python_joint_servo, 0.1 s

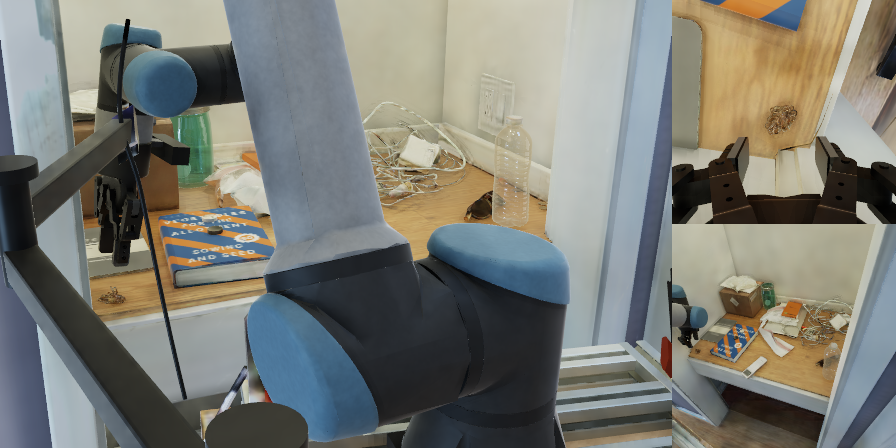R joints -167 -64 104 -129 -79 86, 527 303 79, -5 18 -98, -96 -28 0, 49. Camera -536 307 501, 89 -28 -36, -29 -96 0
arm.servo_j([-2.919, -1.121, 1.822, -2.259, -1.385, 1.504])
arm.gripper.move(0.049)

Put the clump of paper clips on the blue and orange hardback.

arm.servo_j([-2.919, -1.089, 1.834, -2.303, -1.373, 1.503])
